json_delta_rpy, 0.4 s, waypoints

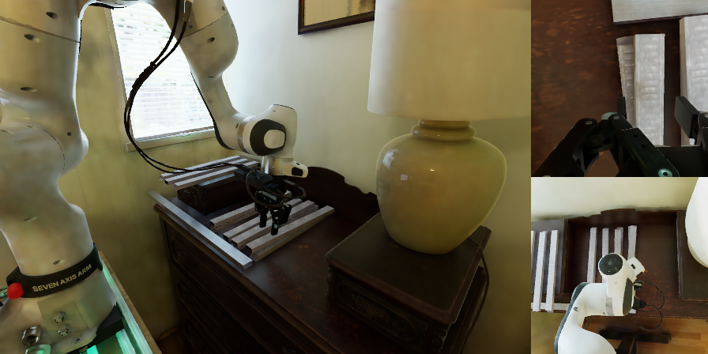R 463 -79 55, -17 0 -98, 8 100 -1, 51. Camera 5 -563 463, 64 69 -35, 73 -68 -1

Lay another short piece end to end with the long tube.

{"arm": {"position": {"x": 3.0, "y": -0.1, "z": -35.0}, "rotation": {"roll": 0.5, "pitch": 0.1, "yaw": 0.8}, "grip": 0.57}}
